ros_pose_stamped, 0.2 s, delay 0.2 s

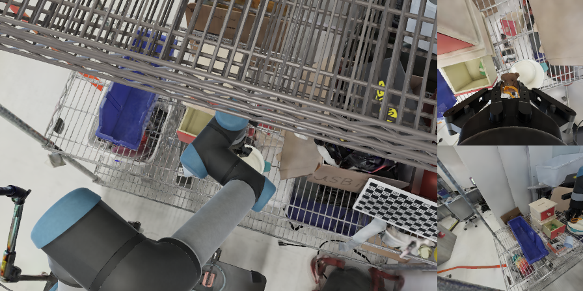R 572 -67 127, 0 0 -100, -29 -96 0, 34. Camera 241 -146 1362, 25 9 -96, 32 -95 0
pose: {position: {x: 0.5722, y: -0.0673, z: 0.1273}, orientation: {x: -0.990, y: 0.144, z: 0.002, w: 0.000}}
gripper: {position: 0.0341}

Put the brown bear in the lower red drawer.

pose: {position: {x: 0.6076, y: 0.0214, z: 0.1516}, orientation: {x: -0.972, y: -0.135, z: -0.163, w: 0.100}}
gripper: {position: 0.0000}
